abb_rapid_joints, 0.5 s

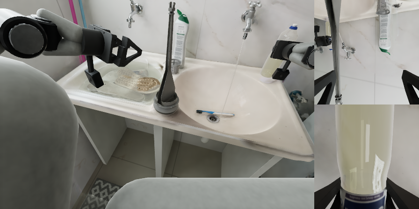R joints -47 60 -43 -78 -98 -6 -19, 687 -454 147, 90 -28 -35, 30 95 1, 49. L joints -47 97 -39 -139 -96 -13 11, 480 148 259, 65 -63 -42, 69 72 -1, 89. Torso joints 617. Base. Camera 62 61 456, 70 1 -72, 0 -100 -1
T_ROB_R: MoveAbsJ [-47.1,60.2,-42.9,-78.1,-98.4,-5.7,-19.4], vmax, fine, tool0;
T_ROB_R: g_MoveTo 49.1;
T_ROB_L: MoveAbsJ [-47.0,97.1,-39.1,-139.2,-96.2,-12.7,11.4], vmax, fine, tool0;
T_ROB_L: g_MoveTo 88.9;
Set_torso [616.7];
Set_base [0.0,0.0,0.0];

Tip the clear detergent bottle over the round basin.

T_ROB_R: MoveAbsJ [-46.8,59.8,-43.0,-77.4,-98.7,-4.9,-19.4], vmax, fine, tool0;
T_ROB_R: g_MoveTo 5.5;
Set_base [-0.2,0.0,0.0];
